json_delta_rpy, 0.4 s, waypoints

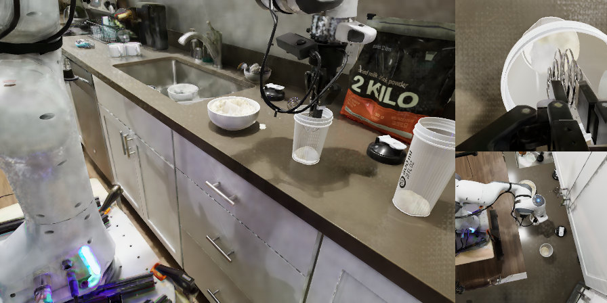R 563 -125 130, 0 0 -100, 47 88 0, 15. Camera -35 -488 404, 56 65 -51, 77 -64 2

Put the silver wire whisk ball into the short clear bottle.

{"arm": {"position": {"x": -6.4, "y": -0.7, "z": -18.1}, "rotation": {"roll": 0.0, "pitch": -0.2, "yaw": 0.0}, "grip": 0.00}}
